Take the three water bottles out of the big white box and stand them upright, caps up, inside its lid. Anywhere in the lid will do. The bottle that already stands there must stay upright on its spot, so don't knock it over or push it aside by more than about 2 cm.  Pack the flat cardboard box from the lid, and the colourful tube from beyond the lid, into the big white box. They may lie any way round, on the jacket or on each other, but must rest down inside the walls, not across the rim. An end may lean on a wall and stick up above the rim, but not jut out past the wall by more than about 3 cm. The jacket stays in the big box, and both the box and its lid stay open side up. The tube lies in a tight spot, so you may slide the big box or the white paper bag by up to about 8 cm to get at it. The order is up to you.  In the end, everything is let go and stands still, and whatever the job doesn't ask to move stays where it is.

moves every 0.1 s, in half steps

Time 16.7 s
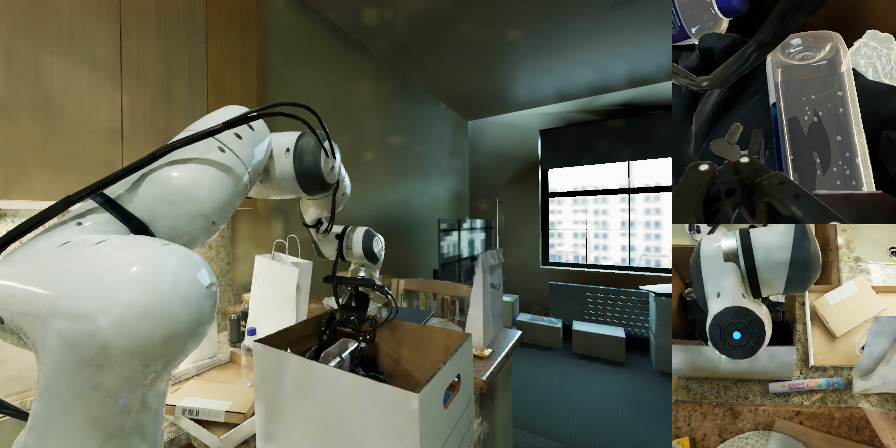C500 R501582453469580448414500551084e475474392

hold
hold
hold
hold
hold
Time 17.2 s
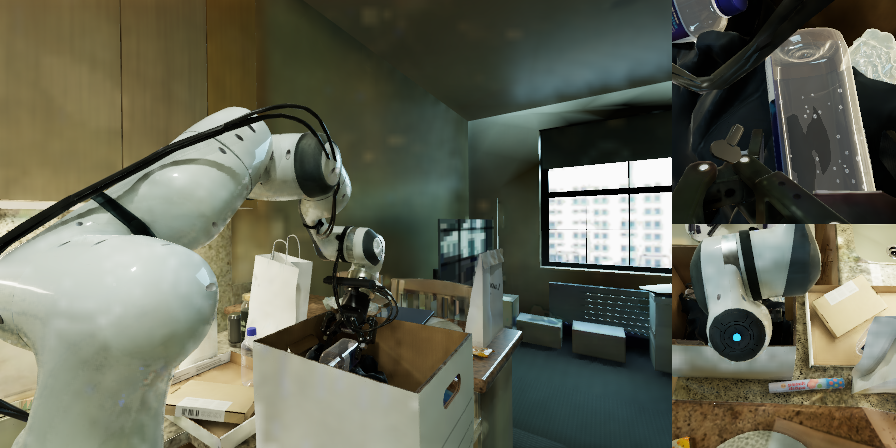C500 R501582453469579448414500551084e476474393

R501502503501500498460
R504506506500500500460
R505508509500500500460
R505508509500500500460
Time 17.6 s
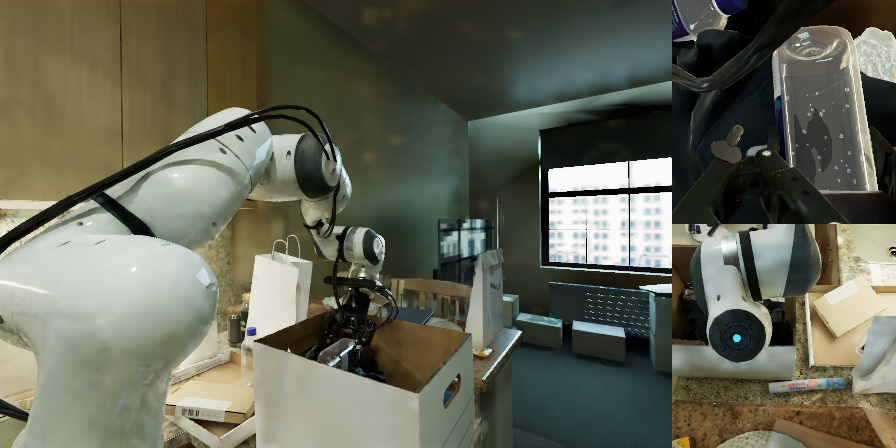C500 R501582454469580448414500551060e476475393

R504506506500500500460
R502506505500500500460
R503506503500500500460
R501506503500500500460
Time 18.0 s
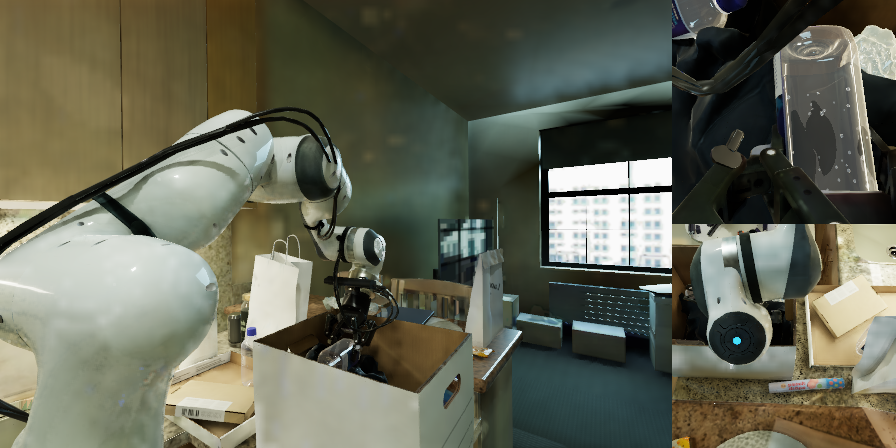C500 R502583454469579448414500551058e476475393

R501506503
R502506501
R500504500
R500504500
R500504500
R500482500
R500460500
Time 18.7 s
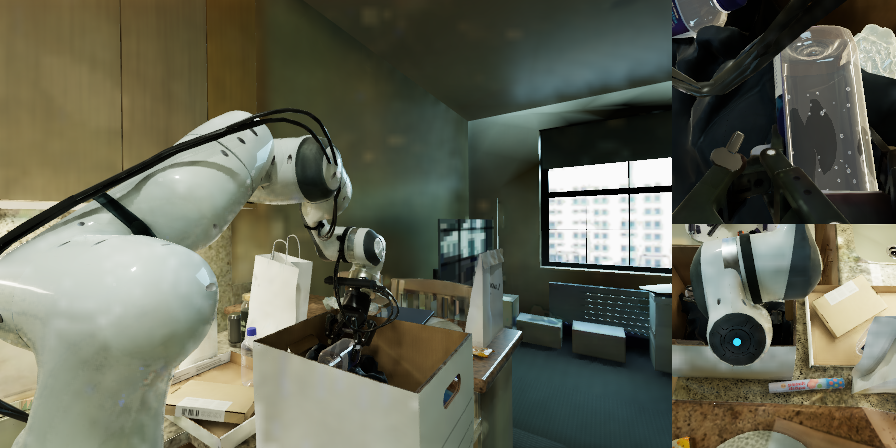C500 R502582454469580448414499551058e476476393

R498440499
R499422497
R485384500502500495490
R472352503505502489490
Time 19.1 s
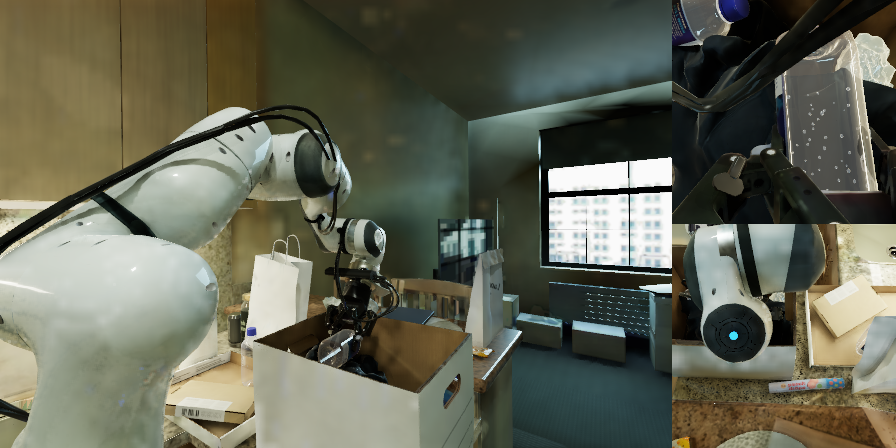C500 R502575456469580449414499551058e475473392

R446336513510504478490
R447372507507504479490
R428378505511506472490
R409394507513506466490
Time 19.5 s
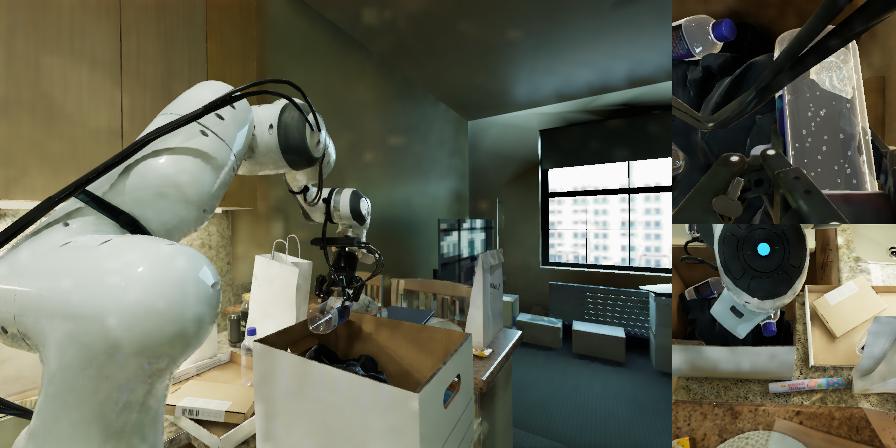C500 R495556461475585454414503551058e468463387

R396396517519506458490
R396412521522504457490
R404428518521502459490
R417444513521502463490
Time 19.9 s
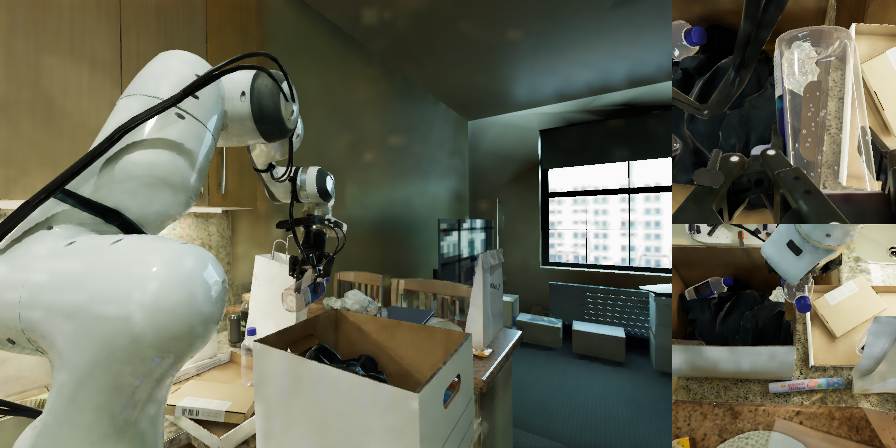C500 R478544468489592462416512553058e458453381

R448464503518504471490
R453474507517504472490
R450478515519502473490
R436478524522502470490
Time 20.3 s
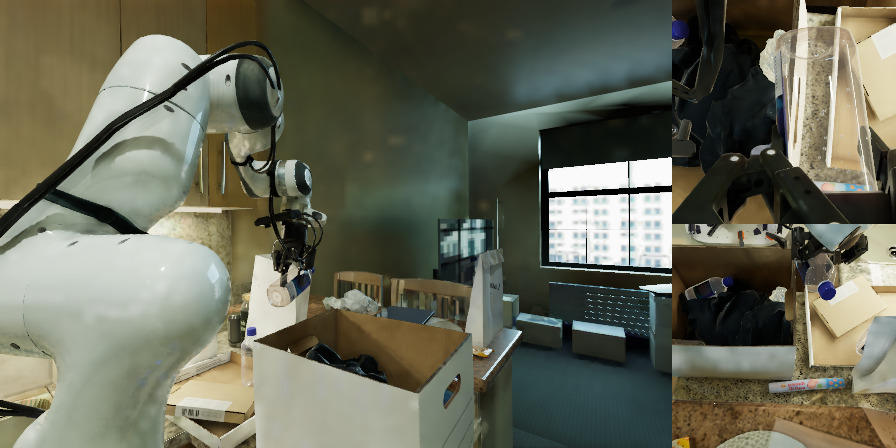C500 R469541473498595470418516554058e453449378

R443480518519502473490
R441482519520500474490
R441484524522500475490
R436488530525500474490
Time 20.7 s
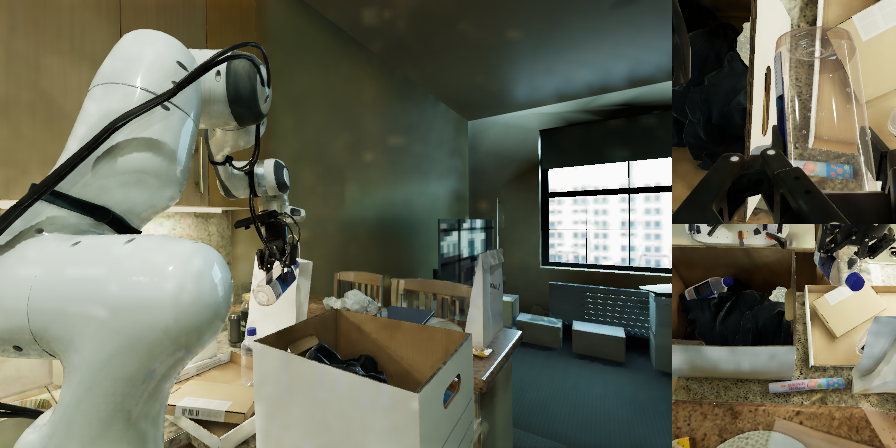C500 R458540479507597478419518555058e448448376

R448488523519500478490
R445492525521500479490
R444496532523500478490
R438500540526500477490
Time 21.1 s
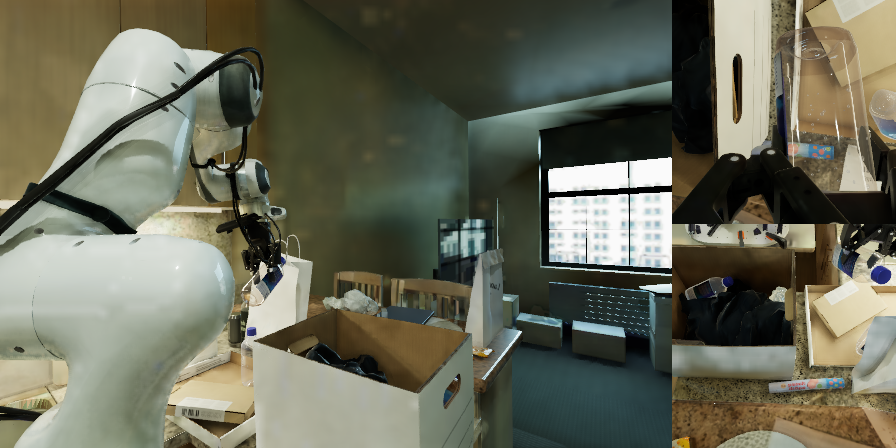C500 R448541484515598486420520556058e444448377

R449500530522500479490
R445506534523500482490
R446514542526500481490
R440518550529500480490
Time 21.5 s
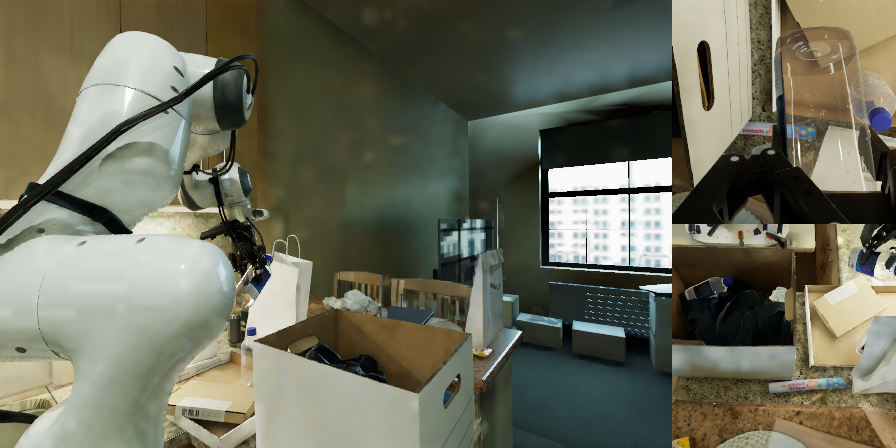C500 R439543491522597496421520558058e441448377

R451516540523500482490
R448520542524500485490
R448522547527498484490
R446526557532498484490
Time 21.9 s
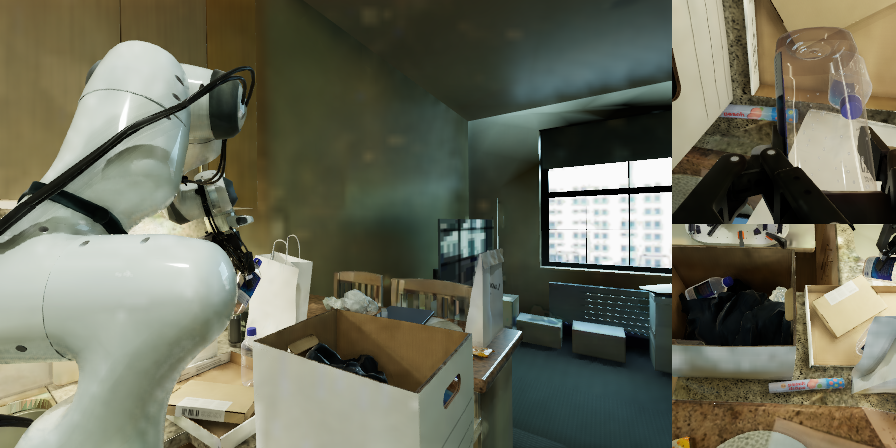C500 R431548497529596507422519559058e437451380

R455522546526498486490
R454528547526500486490
R458530554531500485490
R454534563533498484490
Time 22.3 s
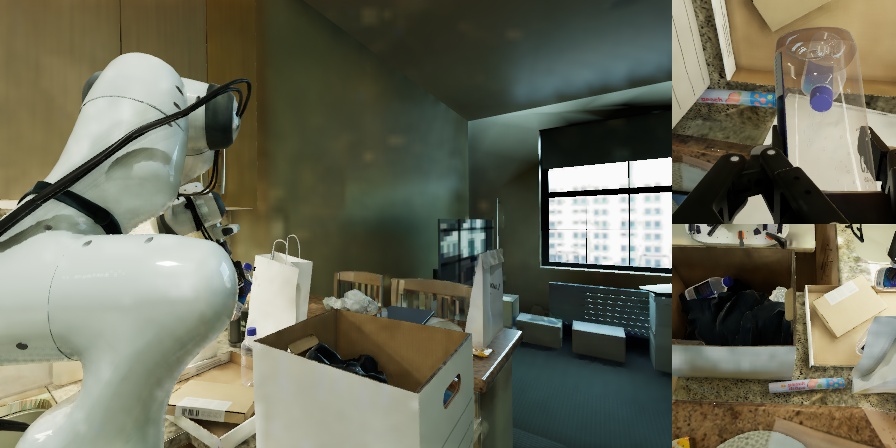C500 R423554504534592518422517560058e433454384

R463526553528498486490
R462532555530498487490
R464536561533498486490
R462544569537498486490
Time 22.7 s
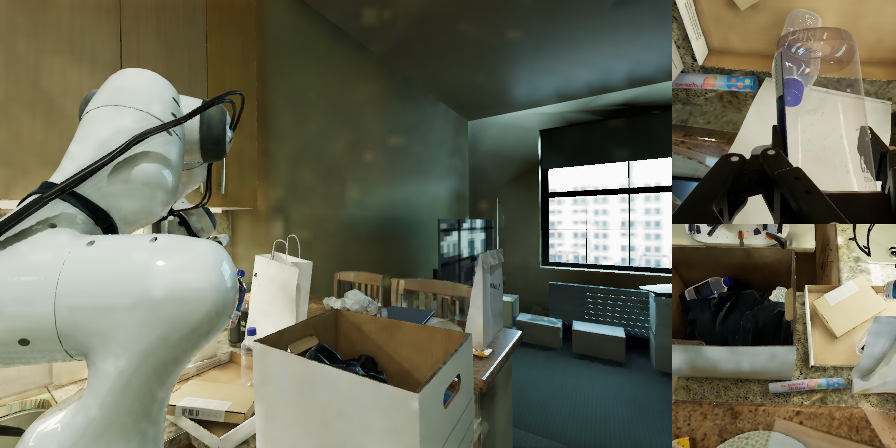C500 R418562511539587529423514562058e429459388

R468536556531498490490
R468542556531496490490
R468544560534496489490
R469550565536496488490
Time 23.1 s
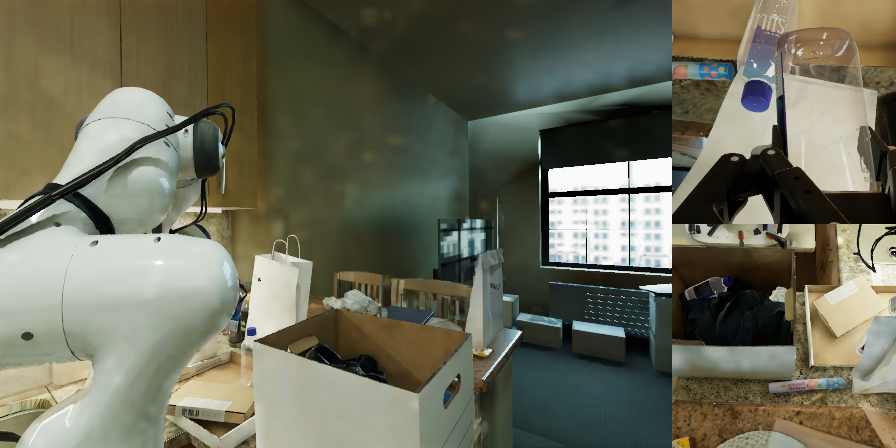C500 R415571518544580540423510563057e424466392

R469540554530496492490
R470546552530496492490
R473550556530494492490
R473556560533494491490
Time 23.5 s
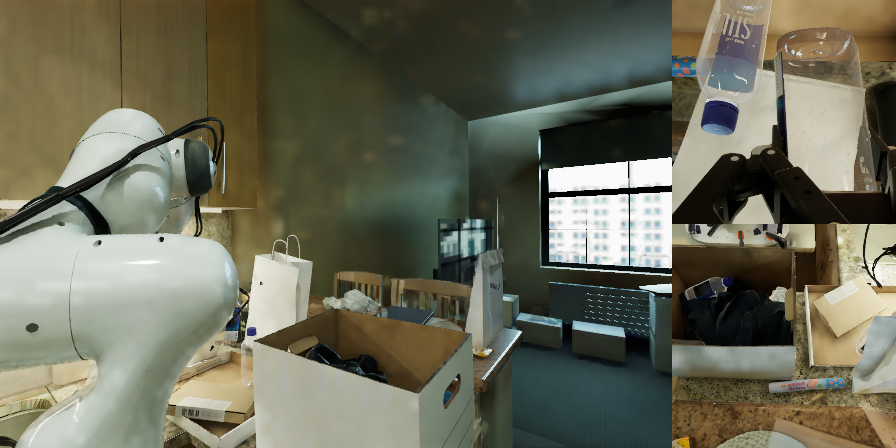C500 R412581524547573550423506564057e419475396

R475546550527494493490
R474552548525494494490
R475556546524494495490
R474560548526494496490
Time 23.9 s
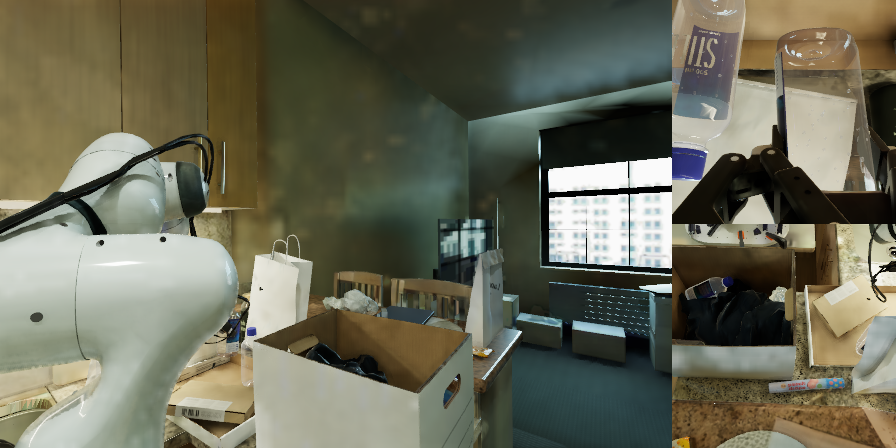C500 R411591528550566556423503564057e414485399

R477552542521494496490
R477548536519492497490
R480540530514492498490
R481530527513492499490
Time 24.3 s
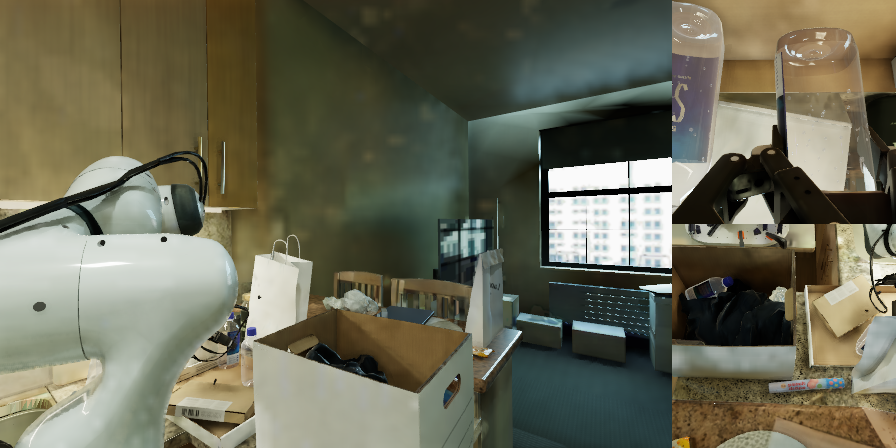C500 R410602531551562560423501564057e411495401

R483524523512494499490
R482516520511494500490
R483510519509494500490
R484506517509494500490
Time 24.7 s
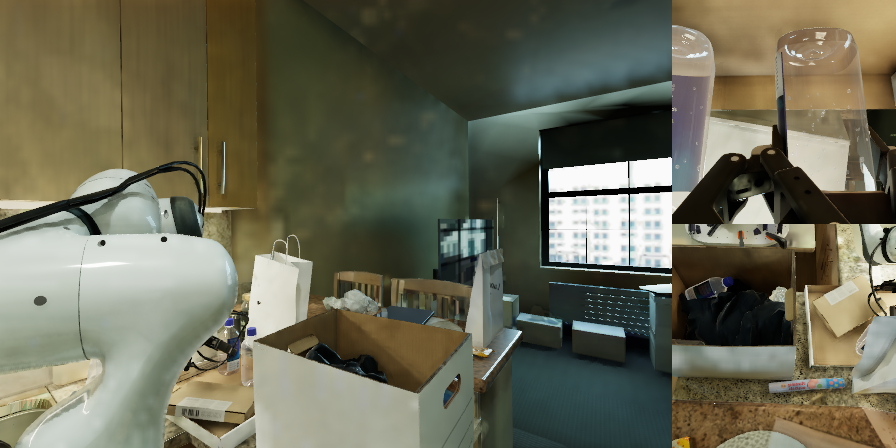C500 R409607532551560562423500563057e411501402

R484504517509494500490
R484502515509494500490
R485502513509494500490
R486500511506494501490
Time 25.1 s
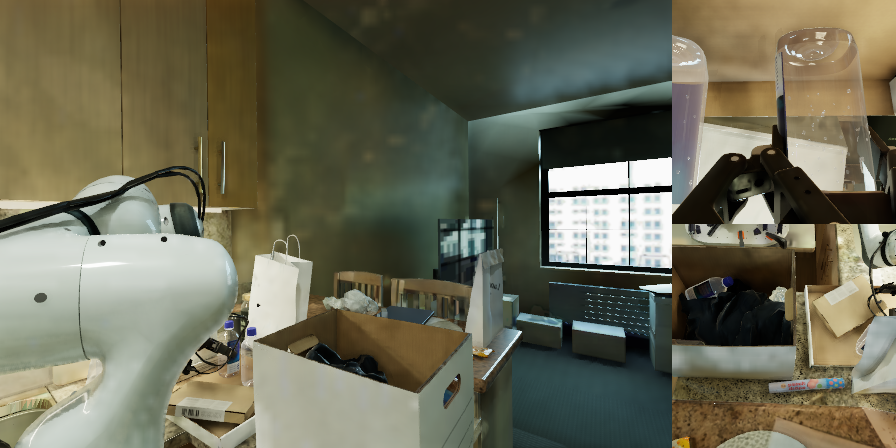C500 R409609533551559563423500563057e410504403

R487498509506494501490
R488498508505494502490
R487498505504494502490
R487498505504494502490
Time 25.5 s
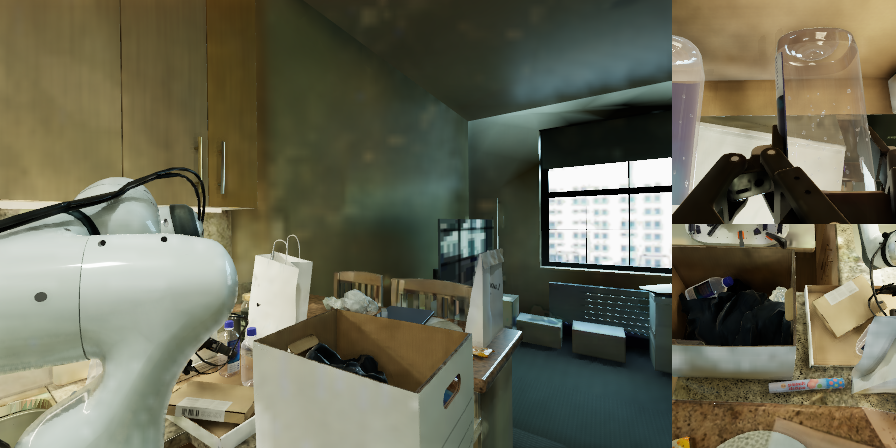C500 R409609534551558563422499563057e410505403

R488498503504494502490
R488498503504496502490
R490498502
R494498499
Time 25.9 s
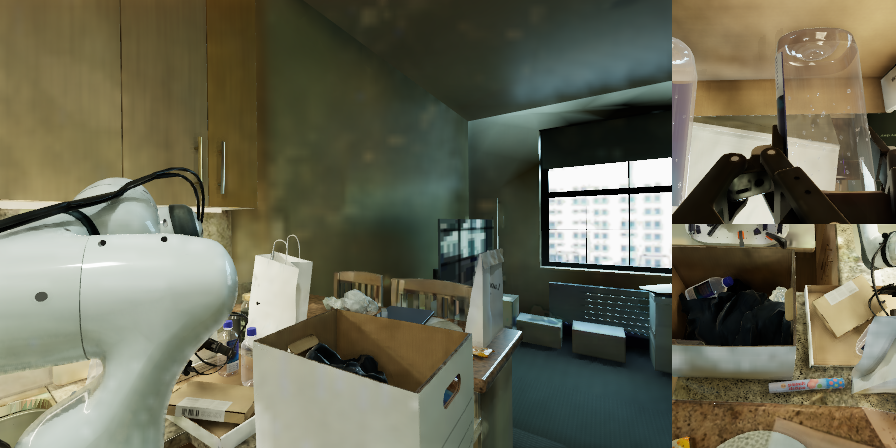C500 R408609534549558565421498562057e410505403

R496498498
hold
hold
R503498499
R503498499
R503498499
R503498499
R503498499
R503498499
R503498499
R503498499
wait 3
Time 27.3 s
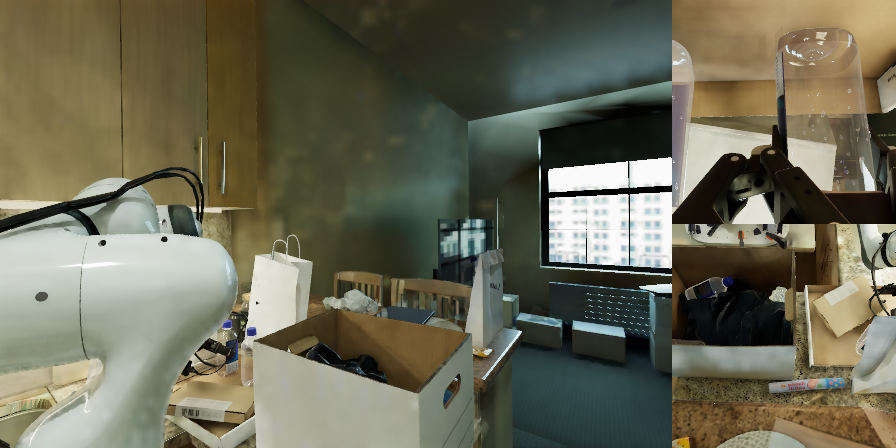C500 R407609534549558565421498561057e410505403

R500500500500500500528
R500500500500500500528
R500500500500500500528
R500500500500500500521
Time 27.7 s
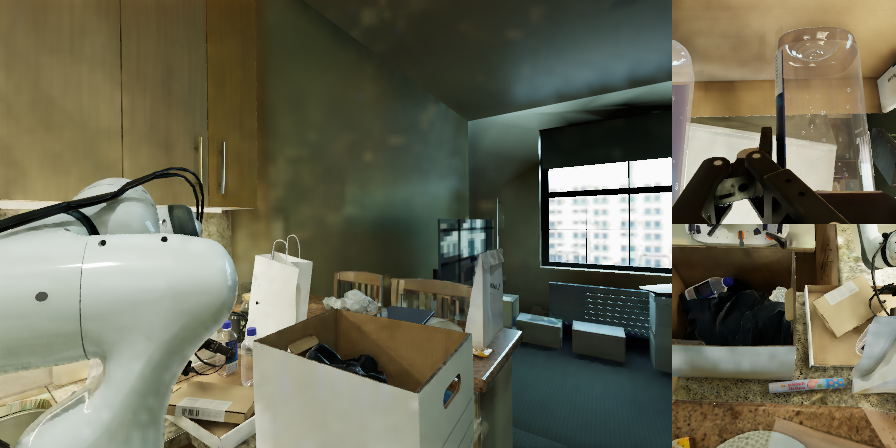C500 R407609534549558565421498561077e410505403

R500500500500500500513
hold
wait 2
R491478485
R485456471
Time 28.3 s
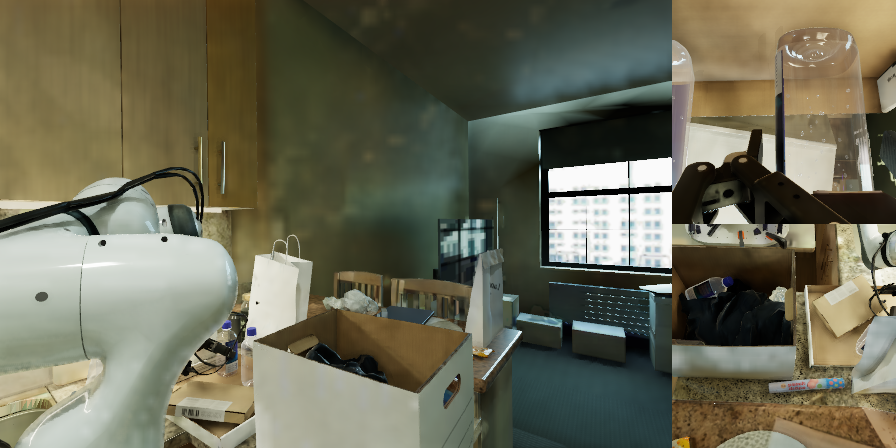C500 R407608534549558566421498561085e410503402

R483418444492504503500
R486386419487510505500
R509366397476520509500
R529362377468530512500
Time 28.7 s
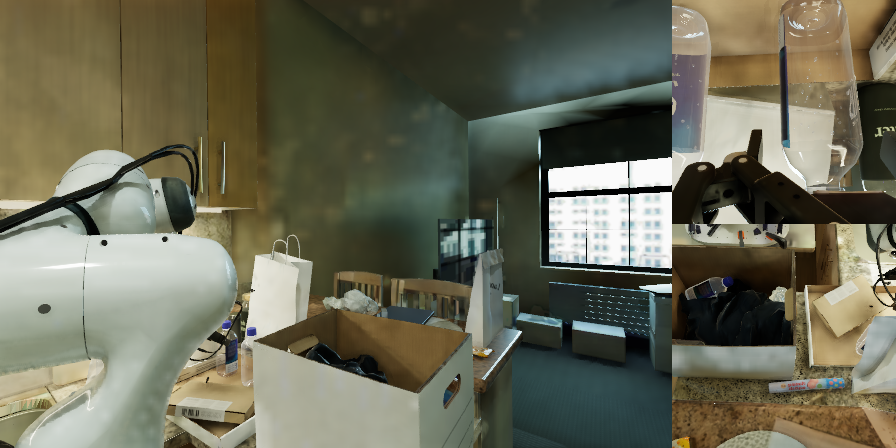C500 R405594528550561562424497565085e409490398

R528402394470524508500
R540414391467526509500
R553426388462530511500
R571424381458536516500
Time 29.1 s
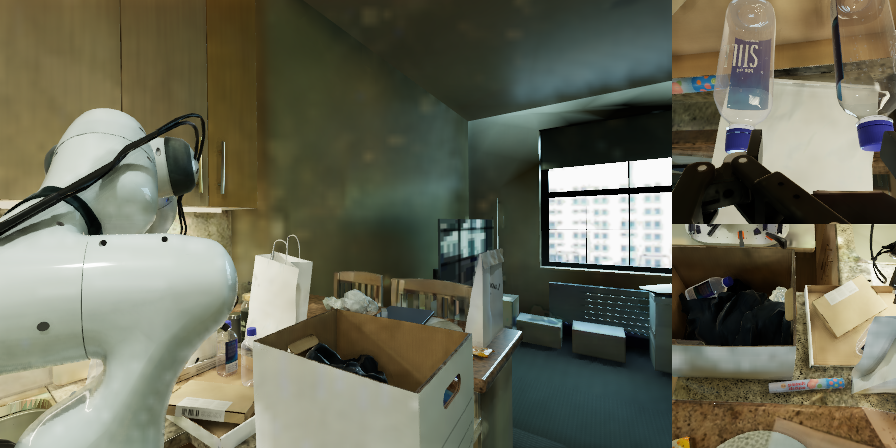C500 R411580515556570545435502576085e413473392

R578416381457538518500
R575420391462534520493
R568430399468530518493
R559442404470526517493
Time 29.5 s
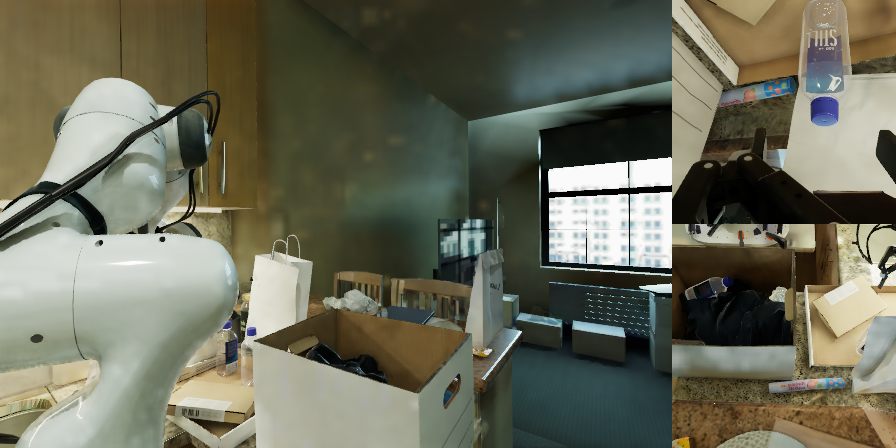C500 R423569503556579523451510586079e421462387

R540462421476518515500
R538466425478516514494
R541466424477518516494
R550460419477520516500
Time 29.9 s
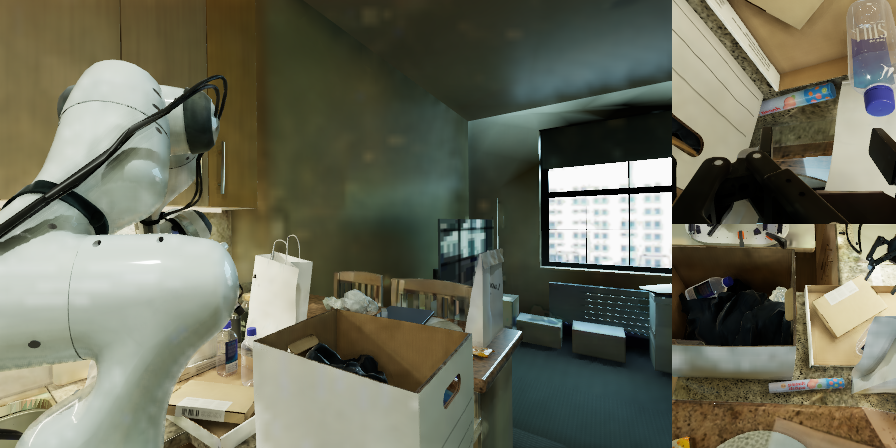C500 R431564493554583511460514590072e425456383

R539462432480516515500
R542462431482516516495
R544464428483518519495
R549464421480520520500
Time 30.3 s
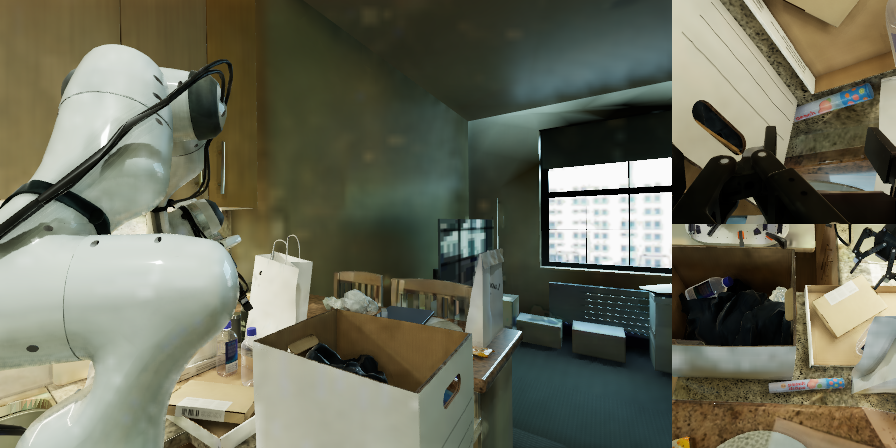C500 R438560486551586501468518593067e429452380

R539468432484514517500
R542468431485514518495
R544468428485516518495
R551468422485520519500
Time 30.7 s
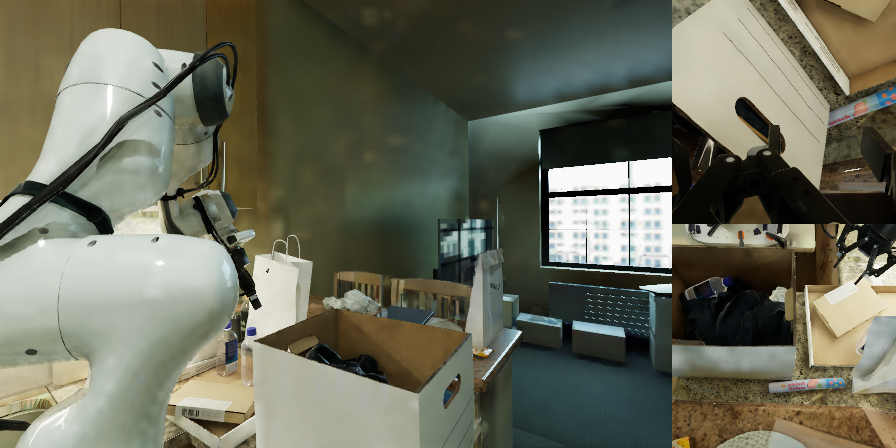C500 R448557477545589491477521595062e434447375

R540470435485516518500
R545472435487516518495
R547474431487516518495
R552476425486518520500
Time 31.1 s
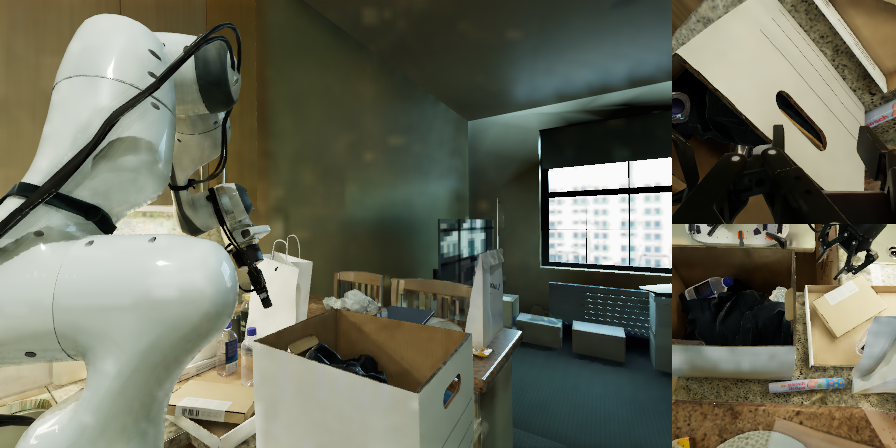C500 R457554468538591482486525596057e438444371

R542478436489514519500
R545480435489516519494
R546482433489518519494
R551482426488520521500
